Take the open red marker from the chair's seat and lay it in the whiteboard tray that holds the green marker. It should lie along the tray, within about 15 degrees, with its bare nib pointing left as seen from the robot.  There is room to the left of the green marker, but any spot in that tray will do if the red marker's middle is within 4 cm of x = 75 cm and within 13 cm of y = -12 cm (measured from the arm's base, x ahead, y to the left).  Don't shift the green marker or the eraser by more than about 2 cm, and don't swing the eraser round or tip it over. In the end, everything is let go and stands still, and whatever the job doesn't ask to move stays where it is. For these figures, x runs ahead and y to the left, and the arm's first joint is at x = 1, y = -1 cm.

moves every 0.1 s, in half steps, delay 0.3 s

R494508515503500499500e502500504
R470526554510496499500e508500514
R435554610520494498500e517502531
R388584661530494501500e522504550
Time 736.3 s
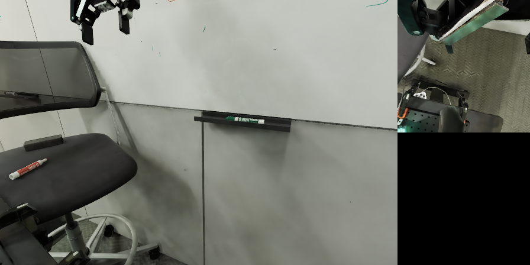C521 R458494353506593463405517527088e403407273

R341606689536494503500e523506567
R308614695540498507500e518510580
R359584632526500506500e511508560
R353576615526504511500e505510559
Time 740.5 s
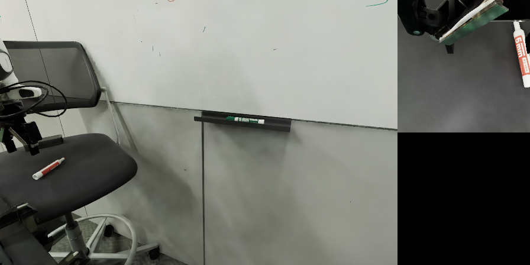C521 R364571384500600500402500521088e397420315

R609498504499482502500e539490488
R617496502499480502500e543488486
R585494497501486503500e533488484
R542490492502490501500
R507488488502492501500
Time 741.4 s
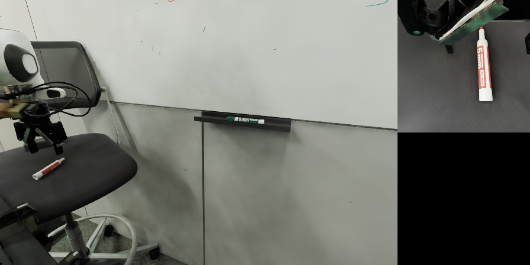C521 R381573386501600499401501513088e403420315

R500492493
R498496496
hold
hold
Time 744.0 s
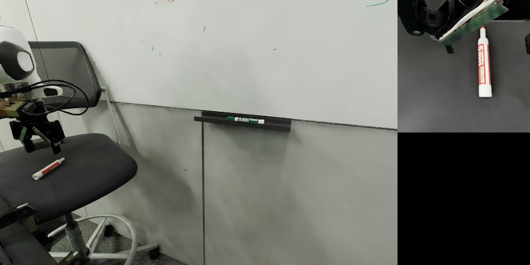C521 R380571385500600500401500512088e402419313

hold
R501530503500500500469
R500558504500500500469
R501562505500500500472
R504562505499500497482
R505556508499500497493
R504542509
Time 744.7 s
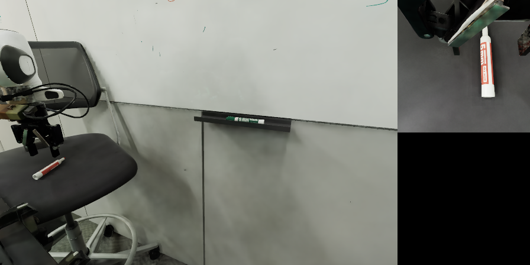C521 R380576385499600500401499512064e403421316

R502532508
R503520507
R504514505503500495500
R505506503503500495460
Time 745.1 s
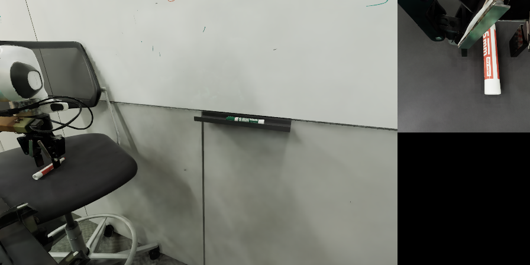C521 R380583385498600499401498512056e403425322

R505504503503500495460
R503502502503500495460
R496504500503498495460
R488508500502498497467
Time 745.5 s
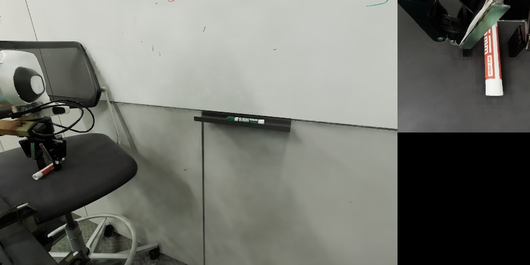C521 R381584386498600499401498512043e403426324

R483508497502498497478
R486508496501500498482
R490508497499500497482
R495508497499502497482
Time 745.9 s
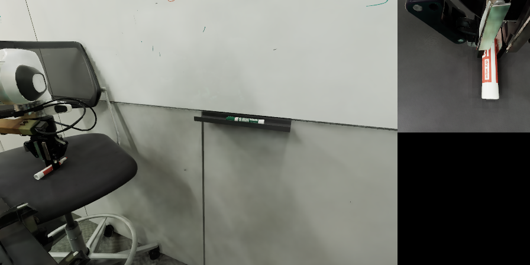C521 R382584386499600500401499511018e403426323

R499508497
R499508497
R499508497
R499508497
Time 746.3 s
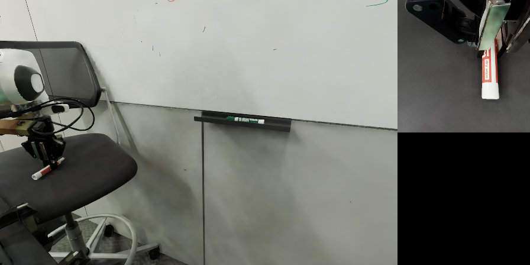C521 R381584386499600500401499511018e402426323

R501460494500484500490
R506414490500468500490
R529378464498454499490
R561352436499448497490
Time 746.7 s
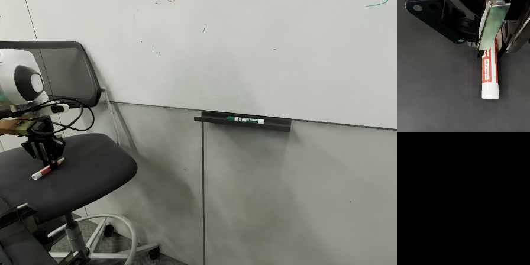C521 R380584386500600500401500510018e402425322

R568378433498462496490
R557414436499476495490
R535450449498488496490
R520472458497494498490
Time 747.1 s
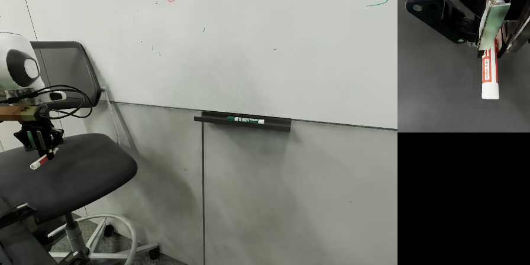C521 R382570385498600501401498488018e405420314

R515480467
R515482474
R516480481
R512482488
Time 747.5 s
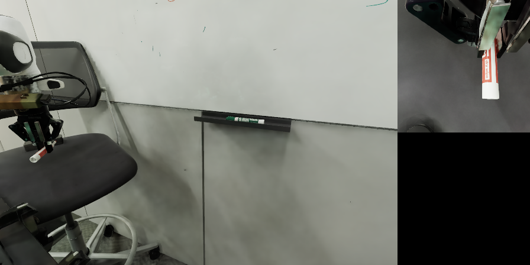C521 R385566381499600501401500483018e405415306

R506488494
R501494498
hold
R499504502
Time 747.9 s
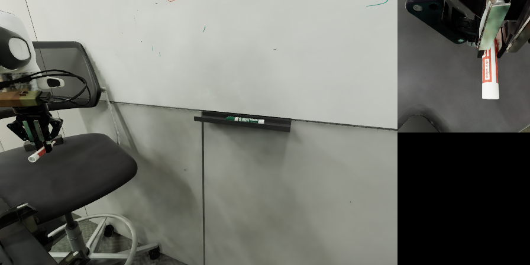C521 R387564379500600500401500483018e405414303

R498504503
R498504503
R498504503
R498504503
R498504503
R498504503
R498504503
R498504503
R498504503
R498504503
R500502504
R499502506
R499500506
